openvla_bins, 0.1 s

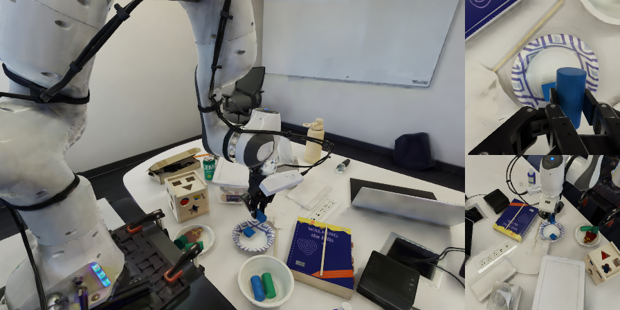R 84 192 751, -1 90 43, -85 22 -48, 29. Camera 650, -2 -90 -44

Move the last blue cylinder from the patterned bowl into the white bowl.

126 140 110 128 145 136 0
